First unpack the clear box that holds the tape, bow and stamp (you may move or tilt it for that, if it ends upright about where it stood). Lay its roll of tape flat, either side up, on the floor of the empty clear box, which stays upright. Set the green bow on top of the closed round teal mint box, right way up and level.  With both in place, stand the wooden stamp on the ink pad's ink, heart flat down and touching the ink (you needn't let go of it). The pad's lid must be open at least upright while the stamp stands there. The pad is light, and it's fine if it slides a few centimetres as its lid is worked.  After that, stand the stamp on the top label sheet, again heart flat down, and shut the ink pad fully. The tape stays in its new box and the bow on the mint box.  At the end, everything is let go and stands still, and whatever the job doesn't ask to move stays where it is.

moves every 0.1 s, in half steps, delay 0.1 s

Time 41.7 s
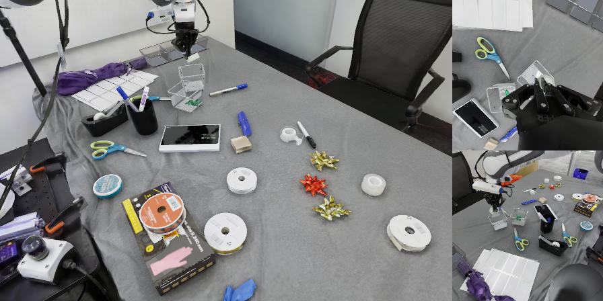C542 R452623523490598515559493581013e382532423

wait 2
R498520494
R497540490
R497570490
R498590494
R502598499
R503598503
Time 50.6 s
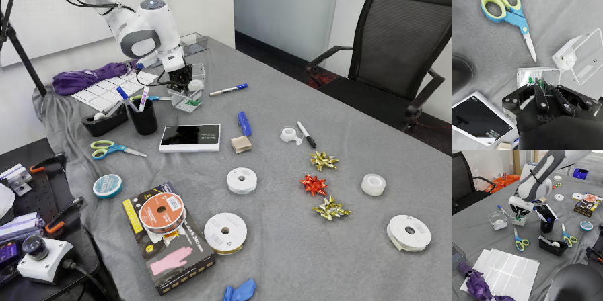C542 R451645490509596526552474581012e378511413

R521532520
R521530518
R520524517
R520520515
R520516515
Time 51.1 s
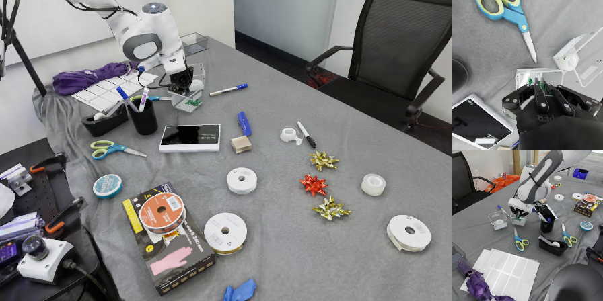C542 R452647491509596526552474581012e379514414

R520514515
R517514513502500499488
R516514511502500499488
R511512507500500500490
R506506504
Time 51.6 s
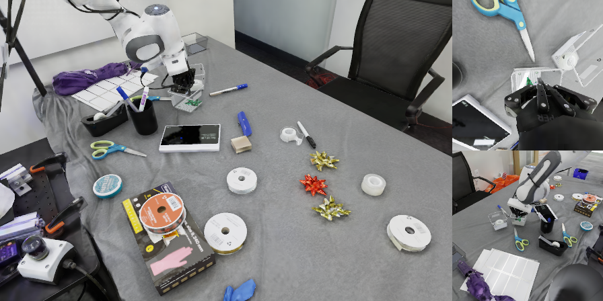C542 R454649492509596526552473581000e380515415

hold
R498496501
R496496499
R495496497
R495496497
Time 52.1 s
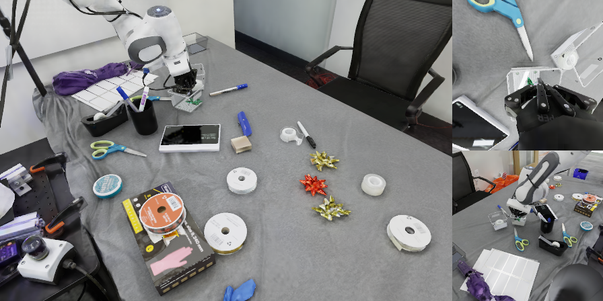C542 R454649493509596527552473581000e381517416

R495496497
R495498497
R495498497
R495498497
R495498497
R495498497
R496498495
R496498495
R498496494
R498496494
R498496494
R498498494
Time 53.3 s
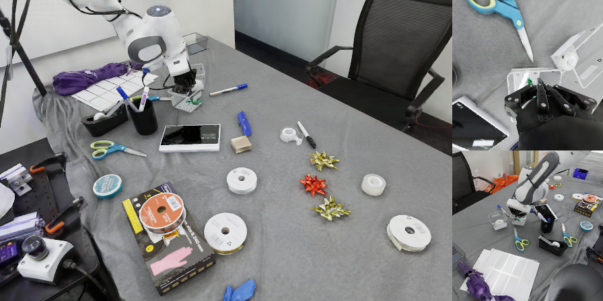C542 R454649493509596526552473581000e381517416

R498498494
R499500496
hold
hold
hold
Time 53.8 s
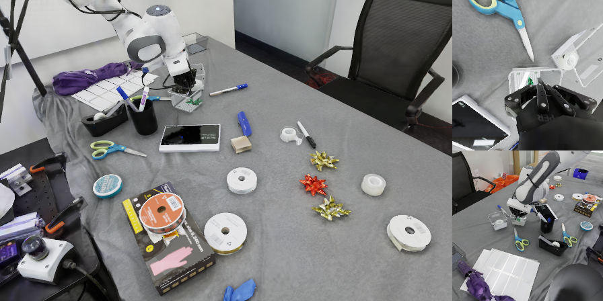C542 R454649493509596526552473581000e381516415

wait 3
R495500497497498511500
R490502495493494523500
R492500496494480521500
R503496501497466511500
R508498504499456504500
R504502505501450502500
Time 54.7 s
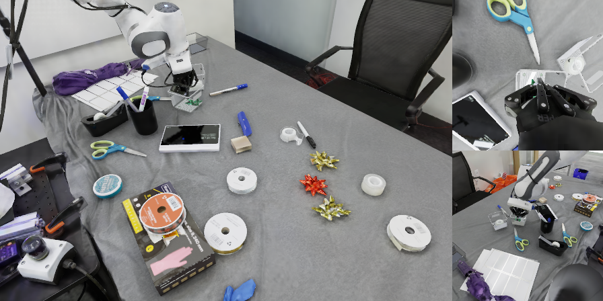C542 R451649490498598522547482586000e382516414

R502502508503448501500
R503502510502448499500
R504502507502448499500
R504502507501446497500
R502504506501446496500
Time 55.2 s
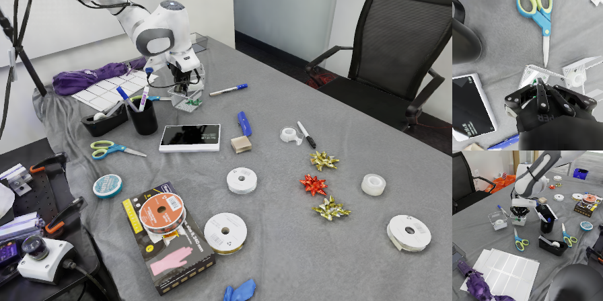C542 R449649489492598517516484597000e384516412

R503504503498446494500
R501504504498448494500
R501502502498448494500
R504502505501462497500
R507500508502476499500
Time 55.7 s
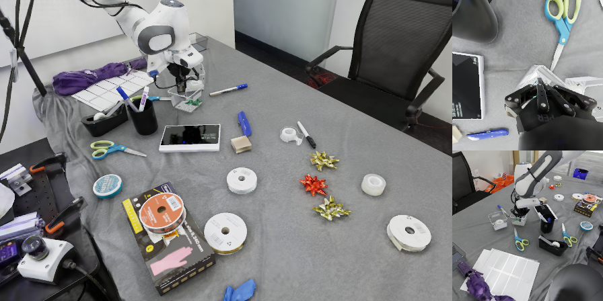C542 R447649487491599511486488598000e385516412

R509500510504486501514
R511500509504490501508
R512500511504492501505
R512500511504494501500
R509500510
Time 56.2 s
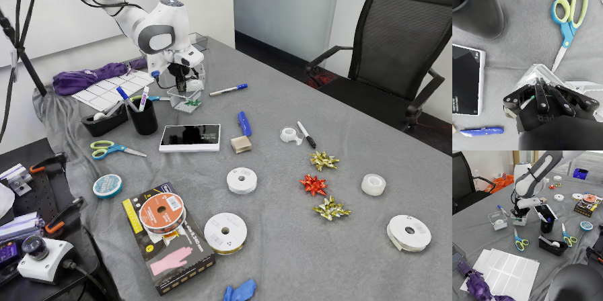C542 R447649487491599511482488598008e385516412

R507504508
R504506507
R502508506
R502508506
R501508504
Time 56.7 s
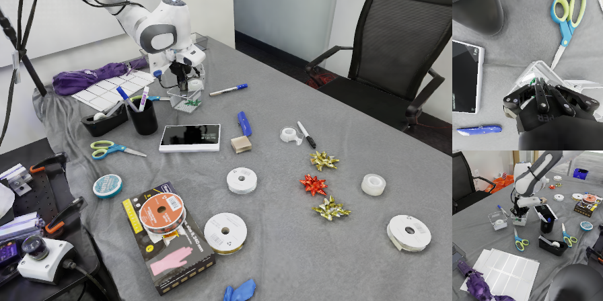C542 R448648488490599512480486597008e386516411

R501506502
R502494499
R502484499
R500474500
R499468498
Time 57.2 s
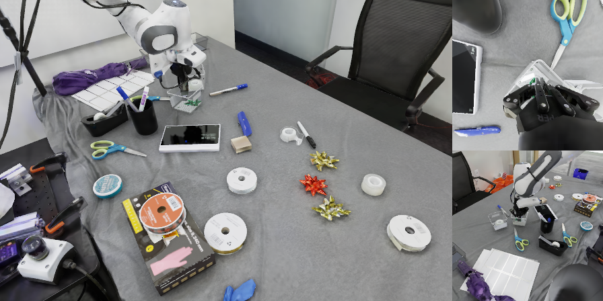C542 R449649489490599512480486597008e386517411

R496472495
R496476493
R503482489494504494527
R508488485490506489527
R512490486489508485525
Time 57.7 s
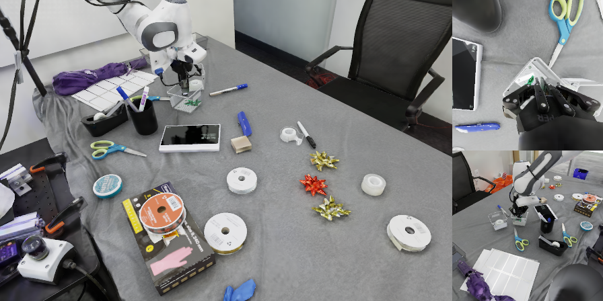C542 R450647489492599511480487597021e386517411

R513490487488510483515
R514490491489510480506
R518492492489512478500
R515492495494510481500
R510494497498508486500
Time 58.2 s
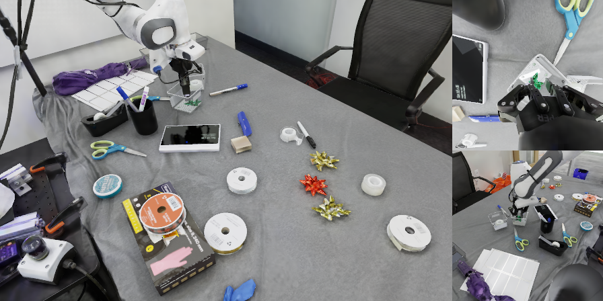C542 R452647487500600504482496598036e383517414

R505496496499506490500
R504498494499504492500
R504498494500504494500
R503498495500504494500
R501498496501504496500
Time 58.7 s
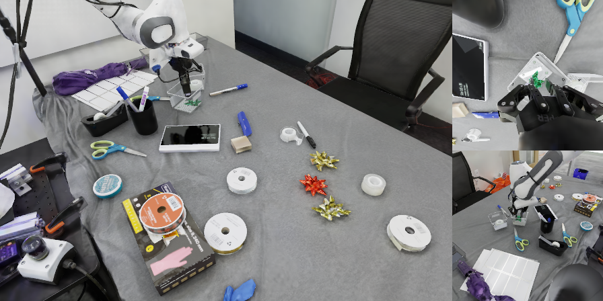C542 R453647487502600503483497599036e382517415

R497498497
R497498497
R497496497
R497494497
R499494496
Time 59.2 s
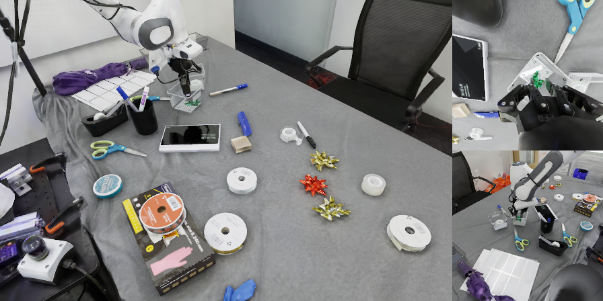C542 R453647487505600503485498599036e381516415

R497492499
R497494499
R497496499
R497498499
hold
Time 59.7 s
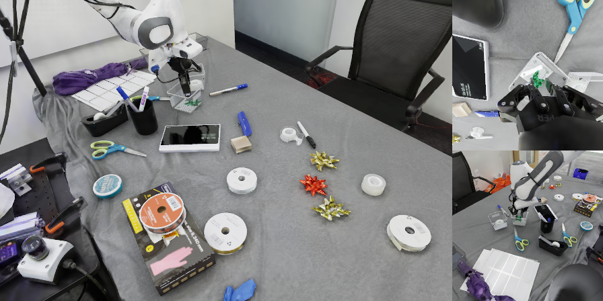C542 R453646487505600503485497599036e381516415

hold
hold
hold
R492500501507500508482
R485498501513502515482
R480498502520504523484
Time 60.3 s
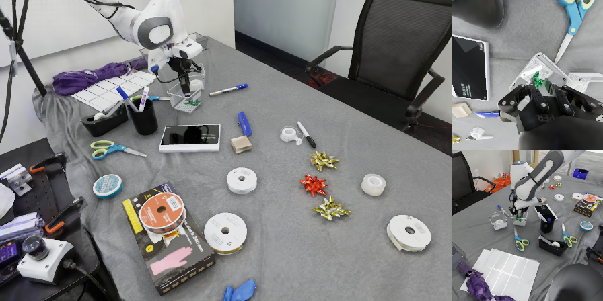C542 R452647487503600505485496599023e381515414

R477494501523504526494
R485494501519502519500
R490494501513500513500
R490496503506498506500
R490496508506498504500
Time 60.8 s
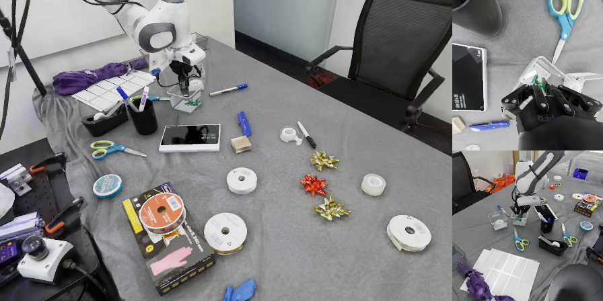C542 R451646486494599513488486598017e385514410

R488506508504498505500
R492514507
R496520506
R499524504
R502526508
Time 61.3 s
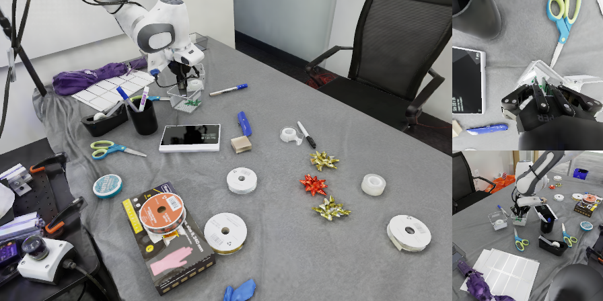C542 R449647487492599513488486598017e385514410

R505530509
R506532511
R508534512
R511528513
R513524513
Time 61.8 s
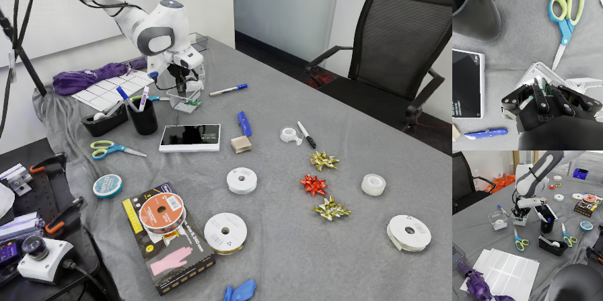C542 R448650486491599513488486598017e385515411

R513520513
R514518512
R514518512504500499483
R513516513504500499483
R511512509502500499486
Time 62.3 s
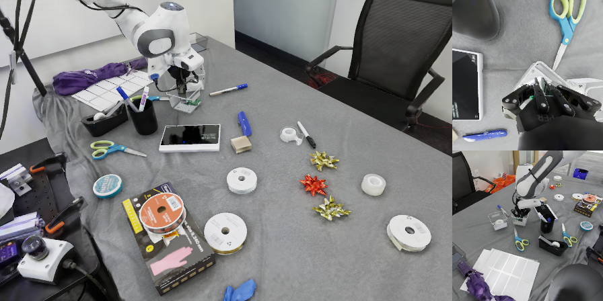C542 R448651487492599514488485598004e386516411

R507508508
R504502505
hold
hold
R497496499
